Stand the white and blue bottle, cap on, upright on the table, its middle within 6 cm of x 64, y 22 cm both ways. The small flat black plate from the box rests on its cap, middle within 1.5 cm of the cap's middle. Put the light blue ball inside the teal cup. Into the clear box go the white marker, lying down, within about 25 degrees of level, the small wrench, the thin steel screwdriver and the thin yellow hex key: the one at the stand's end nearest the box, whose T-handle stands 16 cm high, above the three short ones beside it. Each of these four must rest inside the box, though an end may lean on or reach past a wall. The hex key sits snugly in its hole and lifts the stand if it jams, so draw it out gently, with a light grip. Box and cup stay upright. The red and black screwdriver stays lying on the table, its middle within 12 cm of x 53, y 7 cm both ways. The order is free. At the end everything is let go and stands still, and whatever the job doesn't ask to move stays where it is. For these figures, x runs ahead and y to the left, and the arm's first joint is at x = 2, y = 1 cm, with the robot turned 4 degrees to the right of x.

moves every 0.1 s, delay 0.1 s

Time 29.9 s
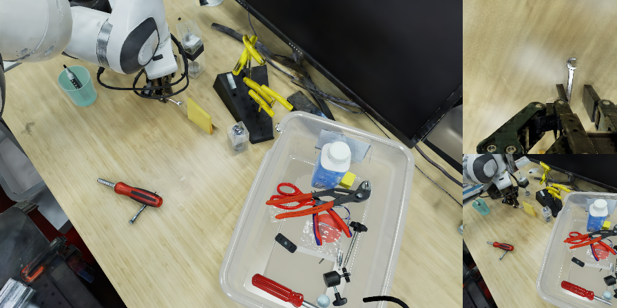C563 R457701397502600501541499591019e421566307

R499501499500499500485
R499501499500499500494
R499500499500499500494
R499500499500499500494
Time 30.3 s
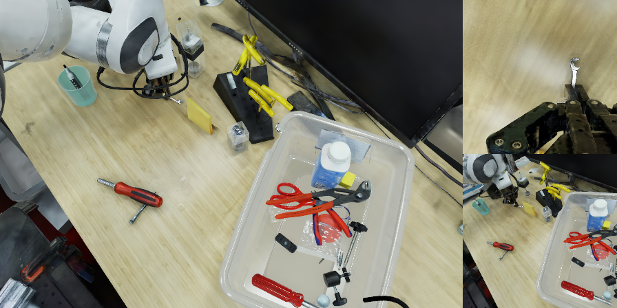C563 R457701397502600501541499591005e421566307

hold
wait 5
R501488498
R501476497
R503455492
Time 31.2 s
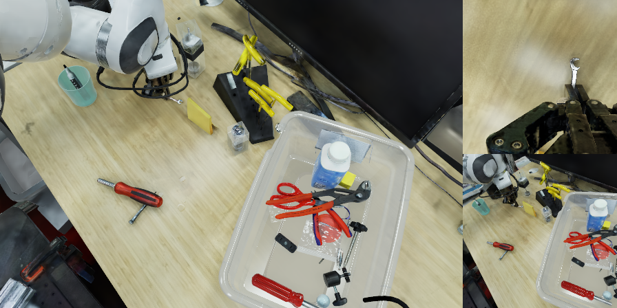C563 R457700397502600501540499592005e421566307

R506435487
R513423477
R518418469
R527422461
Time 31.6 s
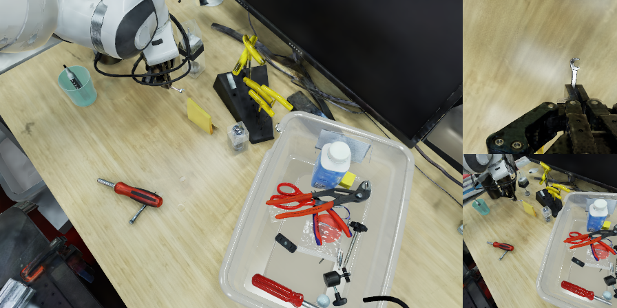C563 R460687396503600502540497592005e419559302

R534429457
R541439454
R545446454
R542456458
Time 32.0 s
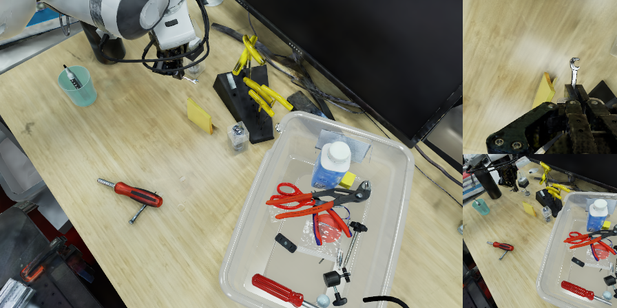C563 R472667387503600502540497592005e419550291

R537464463
R532469468
R520478476
R521479477
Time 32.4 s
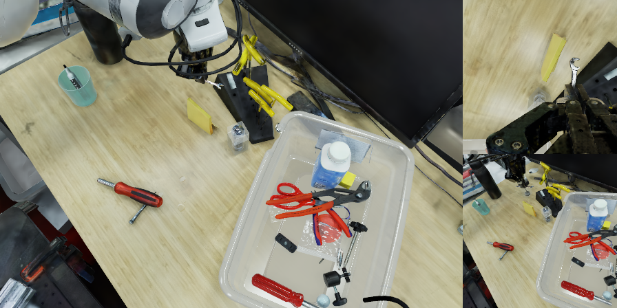C563 R484658377503600501540497592005e420546285

R525478477
R531476474
R525478479
R528478479
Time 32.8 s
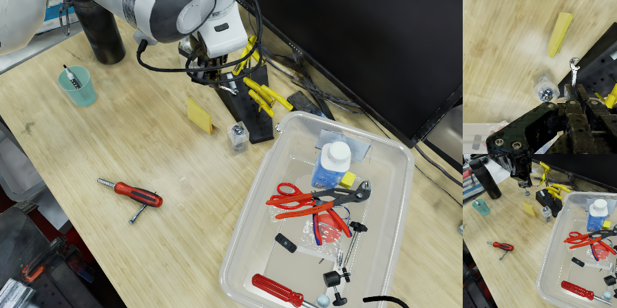C563 R492655370503600501540498592005e421545283

R529478478
R534477475
R527480480
R527483478
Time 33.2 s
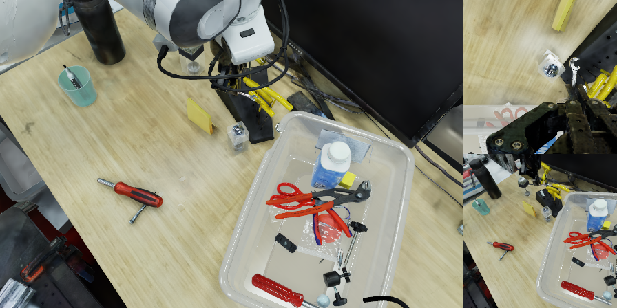C563 R501651364503600501540498592005e423545281

R528485475
R532486471
R525488476
R525491474
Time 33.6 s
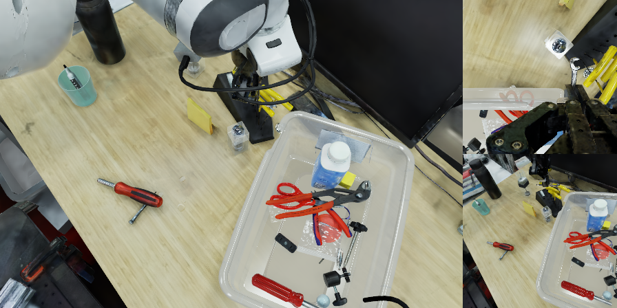C563 R510649357503600501540498592005e425545279

R525495471
R528497467
R521498473
R519503470
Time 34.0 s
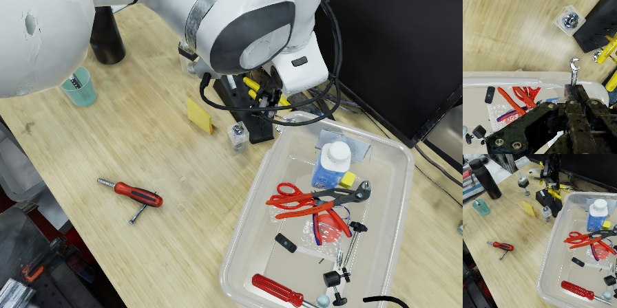C563 R518649348503600501540498592005e427545277

R517508468499499502494
R519513463
R516510471
R515513471
